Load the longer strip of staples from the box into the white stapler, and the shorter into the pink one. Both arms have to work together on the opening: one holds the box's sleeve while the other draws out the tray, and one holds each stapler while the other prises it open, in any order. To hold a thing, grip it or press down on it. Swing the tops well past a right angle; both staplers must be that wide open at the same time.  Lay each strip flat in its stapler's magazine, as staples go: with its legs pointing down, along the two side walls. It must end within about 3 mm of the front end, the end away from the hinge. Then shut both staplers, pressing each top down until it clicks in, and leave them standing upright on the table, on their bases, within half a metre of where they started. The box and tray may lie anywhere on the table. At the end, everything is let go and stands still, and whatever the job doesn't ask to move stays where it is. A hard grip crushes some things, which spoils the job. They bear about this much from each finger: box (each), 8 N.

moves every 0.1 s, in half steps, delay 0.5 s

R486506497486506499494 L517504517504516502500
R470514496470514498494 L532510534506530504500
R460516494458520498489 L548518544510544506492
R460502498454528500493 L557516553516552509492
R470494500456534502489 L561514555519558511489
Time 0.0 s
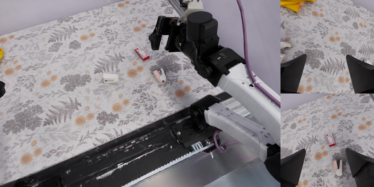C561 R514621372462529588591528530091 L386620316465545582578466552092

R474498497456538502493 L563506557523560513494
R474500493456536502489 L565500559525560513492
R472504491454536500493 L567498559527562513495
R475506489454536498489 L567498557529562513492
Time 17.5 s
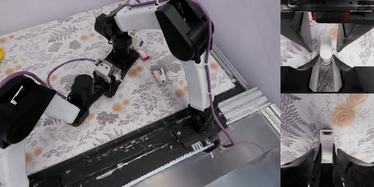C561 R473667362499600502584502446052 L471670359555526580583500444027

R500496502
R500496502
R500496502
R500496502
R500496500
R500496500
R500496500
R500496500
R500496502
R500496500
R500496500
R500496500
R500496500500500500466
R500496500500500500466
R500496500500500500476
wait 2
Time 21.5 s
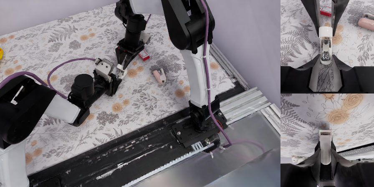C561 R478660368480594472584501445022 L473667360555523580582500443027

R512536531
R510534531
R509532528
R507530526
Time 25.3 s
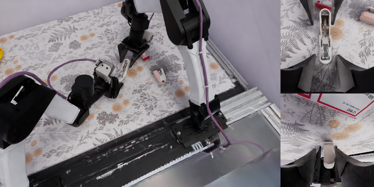C561 R481667376480594474584503446045 L472670359555527579582500443049

R505430516506500502500 L483458483
R513430511506500502500 L489452489506500498500
R536432496510500501500 L510444501504506498506
R555428483514500499500 L526444503502514500506
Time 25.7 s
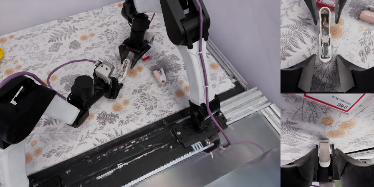C561 R483666374482594470584499446045 L471670358555527579582500443049

R572426472520500499500 L542450506500520504513
R582432462522498497500 L557448515500526506509
R584444460522498497500 L565444519500528506506
R584458462520496495500 L569446515500530506510
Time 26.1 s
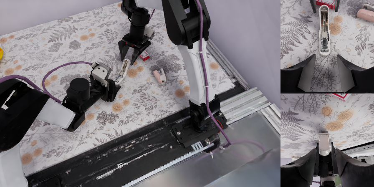C561 R483660374483593468584497447045 L469667354555527579582500443050

R584466464520496495500 L572450510500532506510
R582470468522496493500 L572452508500532506507
R582472466522496493500 L572454510498532508510
R584474466522496493500 L570460510498532508509
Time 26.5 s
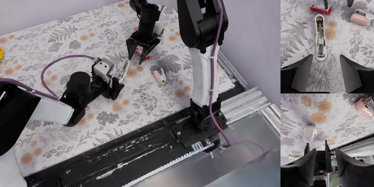C561 R493652368484595473584498446045 L473663355560529575578500437063

R584476466522496493500 L570468508496532508507
R586480464520496493505 L568484503494532510509
R588484460520494491505 L568498501491534512509
R588486458518494491500 L566508499489534513506
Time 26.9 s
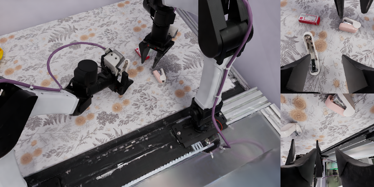C561 R505648361488597477584498446045 L483657358569531566569500427073

R588490456519494489500 L566510499489534513500
R588492456519494489500 L566506499491534512500
R588494456519492489500 L566504499491532512500
R590500454517492489500 L564508497491532512500
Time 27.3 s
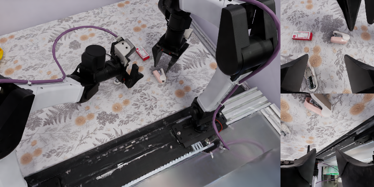C561 R517645354490598485584500446047 L493650361577531556558502419086

R584504458515492489500 L558512495491530512500
R576510462513490489500 L550514493492528510500
R564508469513490489500 L540516492492524510500
R543506484510490491500 L527516489492518508500
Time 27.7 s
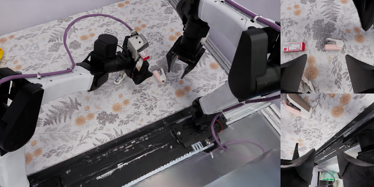C561 R531644346494600493584502446049 L504648363583536542544503410089

R526502495506490492500 L524518491494518506500
R514502503504492494500 L526520491494516506500
R510502504504496496500 L530520496496516504500
R508502504504498496500 L528518495496514504500
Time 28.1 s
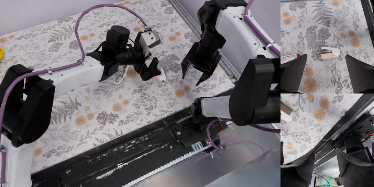C561 R541644340496600498584502446049 L511648364586539533534503406089

R508502504504498496500 L520518491496512504500
R506502504 L516516493496510502500
R506502504 L512516495498508500500
R504500506 L512516495498506500500
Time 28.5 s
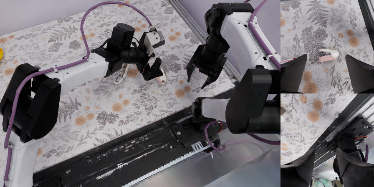C561 R545645338498600500586502448049 L514651364587542527529501404089

R502500506 L512516497
R502500506 L514510497
R500500504 L512504497
L512502499
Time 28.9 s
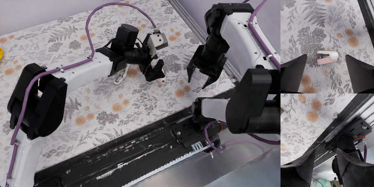C561 R545645338499600500586501450049 L516654364587543523526500403089

L512500499
L512498499
L512498499
L512498501
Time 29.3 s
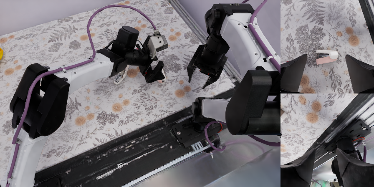C561 R546645339500600501587501450049 L516656364587544522525499403089

L510494501
L506492500
L502494500
L500496500
hold
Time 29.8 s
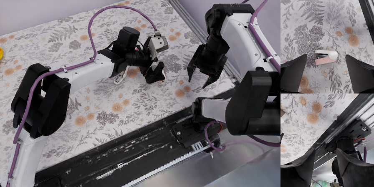C561 R546645339500600502586501450049 L517657363587544522525499403089

hold
hold
hold
hold
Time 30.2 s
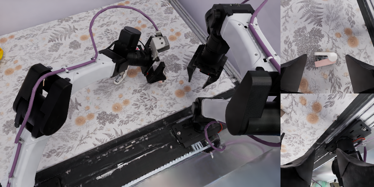C561 R546645339500600502586501450049 L518656363588544521523499403089

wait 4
L504514502
L508530504502502500500
L508530504
L510542506
L508544504
L508532504
L508530504
L508524504
L508526504
L506528504
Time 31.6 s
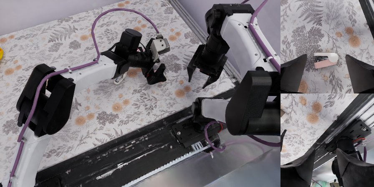C561 R546645339500600502586501450049 L519660364588544520523500403089

L506530504
L506530504
L504526504
L504520504
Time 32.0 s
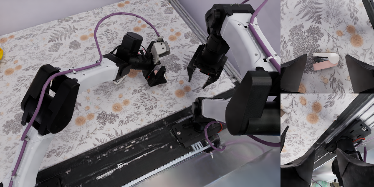C561 R546645339500600502586501450049 L520663364588544520522500402089

L504514504
L502510504
L502510504
L502512504
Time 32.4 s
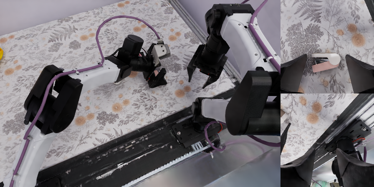C561 R546645339500600502586501450049 L520666364588544519522500402089

L500512504
L500512504
L500508502
hold
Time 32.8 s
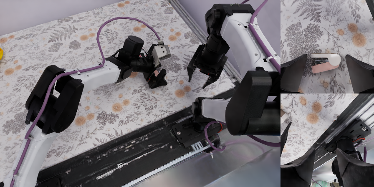C561 R546645339500600502586501450049 L521667364588543519521500402089

hold
hold
hold
hold
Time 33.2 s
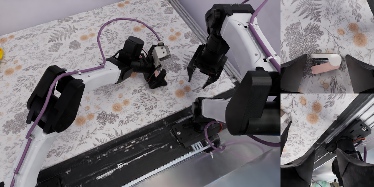C561 R546645339500600502586501450049 L521668364588543519521500402089

L498500502500498500466
L498498502500498500466
L500498500500500500475
L500500500500500500490
L500500498500500500490
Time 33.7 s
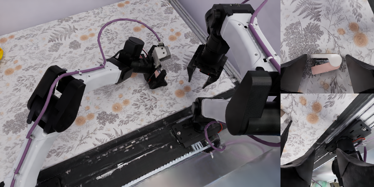C561 R546645339500600502586501450049 L521668364588543520522500402089

L500498498500500500490
L498482498
L498466498
L496454496498498500490
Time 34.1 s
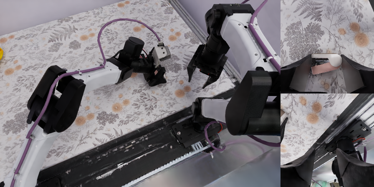C561 R546645339500600502586501450049 L521668364588544520522501403066

L494442496496496500490
L488444491484484501490
L481444487476472503490
L475446485468464502490
L471452481466460504490
L467464476462458504490
L463476474460454506490
L461484472458454508490
L461484472458454508490
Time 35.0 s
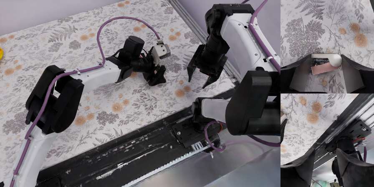C561 R546645339500600502586501450049 L520667364586546523529495404066

L461480472458454506490
L459478470460454506490
L459478470460454506490
L459478470460452506490
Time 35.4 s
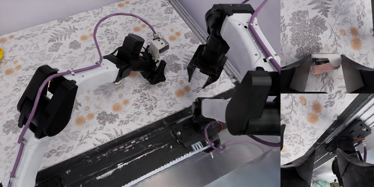C561 R546645339500600502586501450049 L517665363579552531546481413066

L460480468458452506490
L458480468458452508490
L458478468460454508490
L459474472460454506490
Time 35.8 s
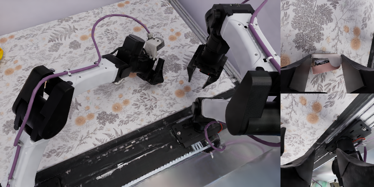C561 R546645339500600502586501450049 L513665360571561536563469429066

L459468474462454506490
L457470478462452506490
L455470476462452506490
L457470476462452506490
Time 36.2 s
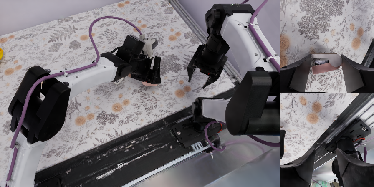C561 R546645339500600502586501450049 L509667357561570538577460450066

L455470474460452508490
L455470474460452508490
L453472476460450508490
L451480476460450508490
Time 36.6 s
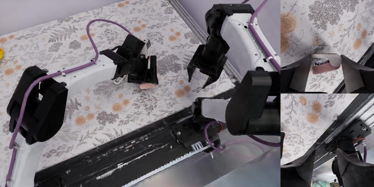C561 R546645339500600502586501450049 L505667355551578536586456474066

L447488473457450510490
L447492471455450510490
L449496471455450512490
L449504469453452512490
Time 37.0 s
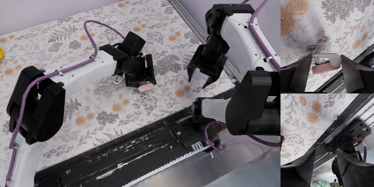C561 R546645339500600502586501450049 L502666351543585531589455499066

L448512465451452514490
L446520461449452513490
L444520459447452513490
L446516459449452513490
